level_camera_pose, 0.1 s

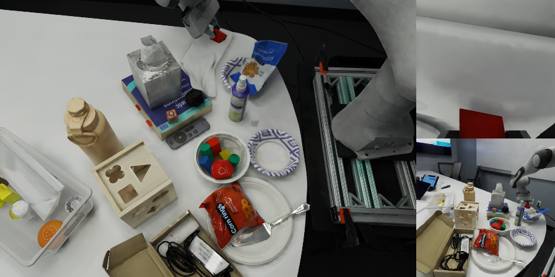R 29 732 800, 62 71 -35, 33 17 93, 31. Camera 777, 1 89 45, 100 -1 0
R507683450562571465533517593031

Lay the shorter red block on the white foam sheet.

R508680452564570469531514594025
